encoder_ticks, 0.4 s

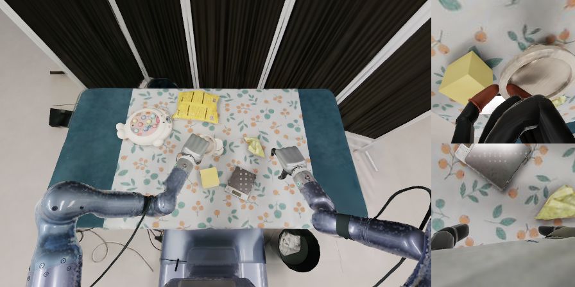R joints 56 -58 4 -111 -23 49 -43, 428 -258 128, -5 25 -97, 98 19 0, 84, tips -14 71 140, -22 145 144, -27 74 91, -40 77 73, -56 76 66. L joints -79 -85 -13 -95 4 56 64, 474 46 111, -3 -36 -93, 94 -33 10, 9, tips 21 89 122, 46 101 148, 35 73 86, 44 77 67, 58 79 57. Camera 218 -13 847, 39 0 -92, 1 -100 0
2681,1387,2091,789,1786,2607,1559,84,-14,71,140,-22,145,144,-27,74,91,-40,77,73,-56,76,66,1150,1086,1899,973,2090,2688,2779,9,21,89,122,46,101,148,35,73,86,44,77,67,58,79,57

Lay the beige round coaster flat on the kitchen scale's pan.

2681,1387,2091,789,1786,2607,1559,82,-14,71,141,-22,145,144,-27,74,91,-40,77,73,-56,76,66,1071,1000,1870,936,2025,2834,2806,0,21,89,122,46,101,148,35,73,86,44,77,67,58,79,57
